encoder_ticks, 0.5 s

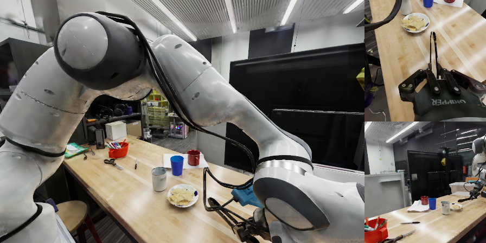R joints -43 33 -20 -104 45 104 34, 379 -409 49, 29 56 -77, 87 -50 -3, 25. Camera -20 -447 481, 82 52 -22, 54 -84 0
1559,2428,1824,866,2556,3237,2433,25

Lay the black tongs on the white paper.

1807,2029,1771,569,2134,3395,3067,0
